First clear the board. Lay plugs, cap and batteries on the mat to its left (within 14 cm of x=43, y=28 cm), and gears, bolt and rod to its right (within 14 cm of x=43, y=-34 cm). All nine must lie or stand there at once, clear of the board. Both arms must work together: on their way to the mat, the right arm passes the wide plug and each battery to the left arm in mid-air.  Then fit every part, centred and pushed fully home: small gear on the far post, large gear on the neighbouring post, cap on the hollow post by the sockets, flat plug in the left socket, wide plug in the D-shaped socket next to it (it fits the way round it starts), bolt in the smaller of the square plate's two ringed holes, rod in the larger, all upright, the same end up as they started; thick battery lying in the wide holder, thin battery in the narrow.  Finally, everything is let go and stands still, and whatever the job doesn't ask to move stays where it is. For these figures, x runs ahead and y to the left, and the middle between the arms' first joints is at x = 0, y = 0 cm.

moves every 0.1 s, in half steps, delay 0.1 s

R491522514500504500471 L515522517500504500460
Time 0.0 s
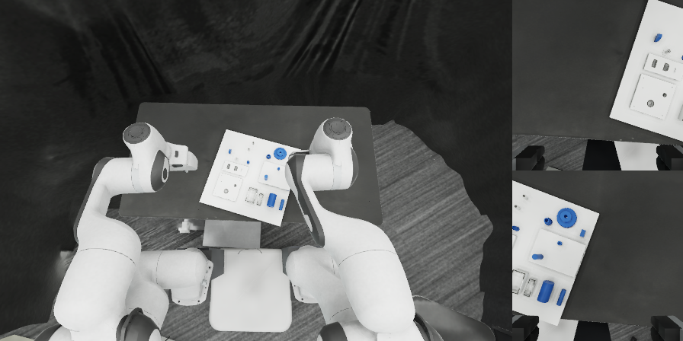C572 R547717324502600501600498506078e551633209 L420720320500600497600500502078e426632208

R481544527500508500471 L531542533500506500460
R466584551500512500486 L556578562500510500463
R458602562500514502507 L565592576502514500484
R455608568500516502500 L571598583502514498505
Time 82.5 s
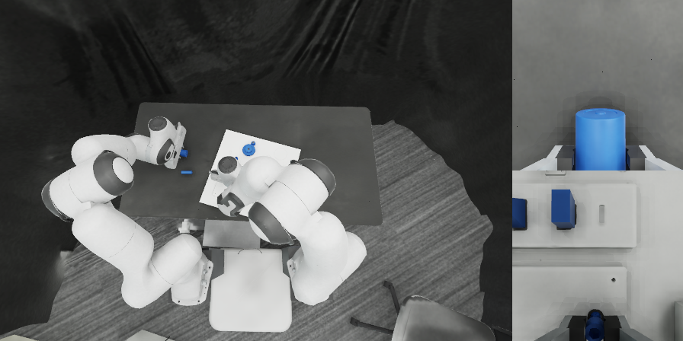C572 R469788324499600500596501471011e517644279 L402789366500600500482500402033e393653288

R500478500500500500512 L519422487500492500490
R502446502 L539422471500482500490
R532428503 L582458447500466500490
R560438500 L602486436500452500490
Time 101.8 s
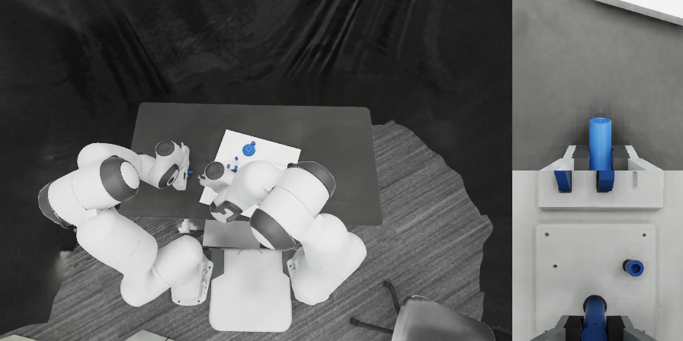C572 R459784317500600500596500471022e517642276 L411792341500600500499500400014e400645283

R502444504 L500442498
R546432508 L506408492500496500490
R588448511 L516400489500492500490
R627478519 L563436474498476500490
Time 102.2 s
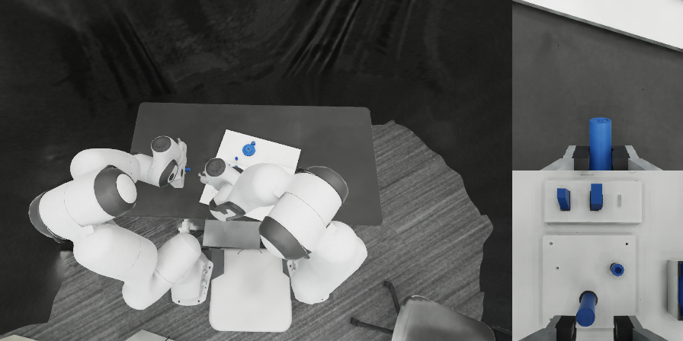C572 R464775318500600500596500471026e523637271 L411779341500600501501501400014e404639275

R629482523 L597472462498462500490
R631480521 L630500453500454498490
R633480521 L624498457502450498490
R633482523 L620498456502448500490
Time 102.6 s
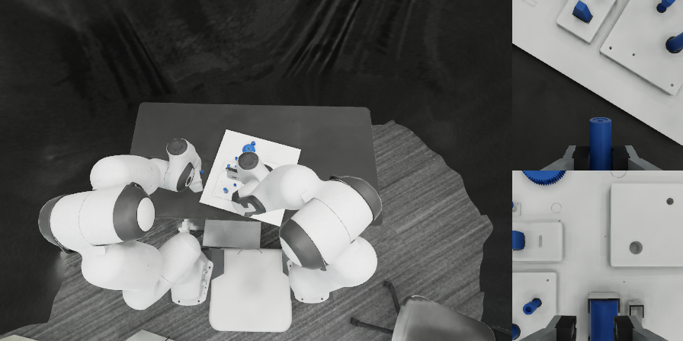C572 R492772322500600500596500471026e534632265 L432773333501600499529499404014e417632266

R633484523 L626498455502448500490
R631482525 L628498455502450502490
R633480523 L626498455500450502490
R633482523 L624498457500448500490
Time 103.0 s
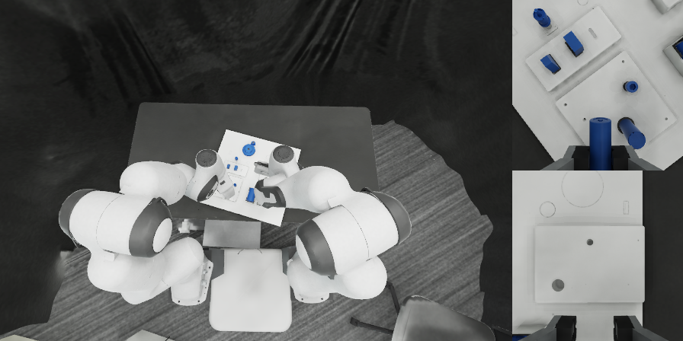C572 R520769327500600500596500471026e543629259 L458773323500600500563500422014e427631264

R633482523 L624500457500448500490
R633482523 L624502457500450500490
R631482523 L624502457500452502490
R619482522 L605512466502458502490
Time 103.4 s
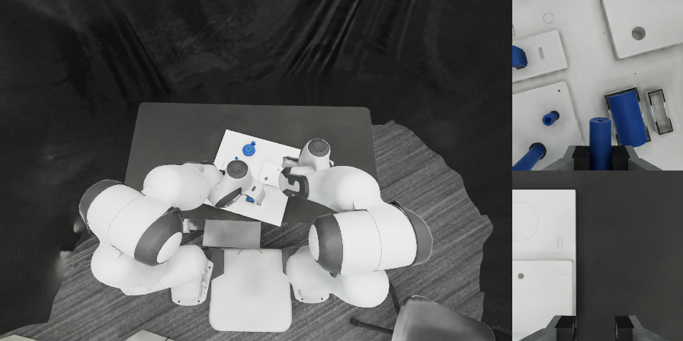C572 R544766331500600500596501471026e549628256 L480773314500600500585500447014e433631265

R607486522 L589524471502464500490
R581490517 L548548488500478500490
R568492515 L520560499500492500490
R544494512 L502550506
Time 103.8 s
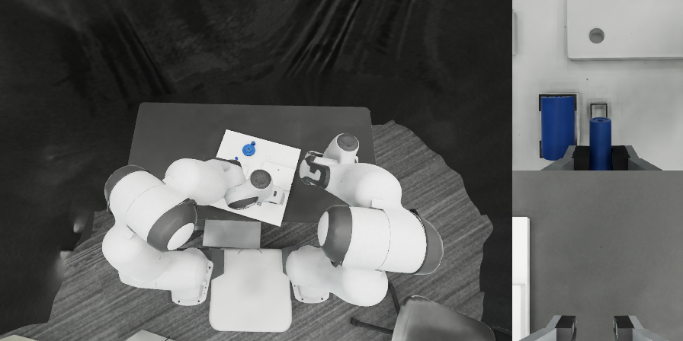C572 R569763335500600500596500471026e554628257 L498779307499600500596501470014e440636274

R532494509 L504532502
R512498504 L504510502
R502498504 L502502504
hold
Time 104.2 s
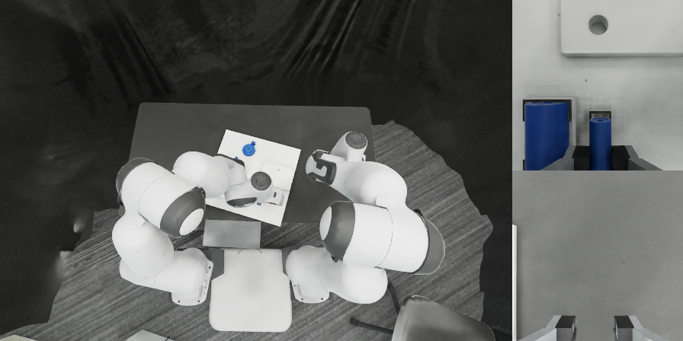C572 R574763336500600500596500471026e555628258 L498784308499600501596501471014e443640280

hold
hold
hold
hold
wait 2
